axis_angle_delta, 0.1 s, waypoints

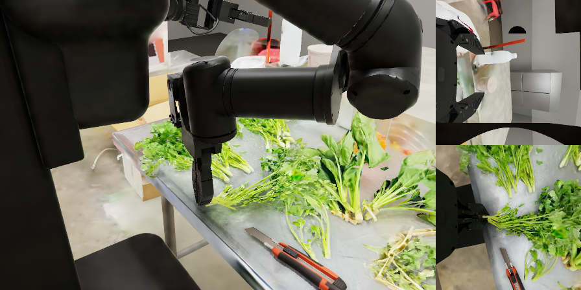R 121 -78 25, 1 -1 -100, -19 -98 0, 6. L 569 283 291, 96 -13 -27, -14 -99 0, 108. Camera -194 -614 496, 48 73 -48, 84 -55 0

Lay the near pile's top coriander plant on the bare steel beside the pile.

right position: -0.2 0.0 -0.6; rotation: 0.44 -0.09 0.90 0.3; gripper: 0.2
left position: 0.0 -0.1 0.0
